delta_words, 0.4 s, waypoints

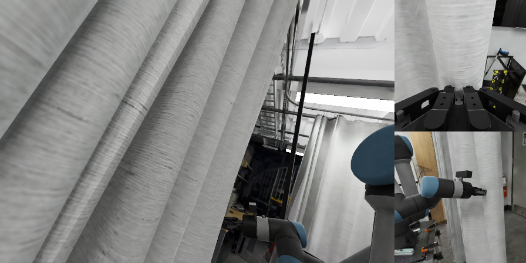R 142 155 690, -89 33 31, 32 -3 95, 5. Camera 473, -9 -21 97, 91 -40 0

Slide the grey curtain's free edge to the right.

R left 34 down 2 near 54 tipaway 0 close 5
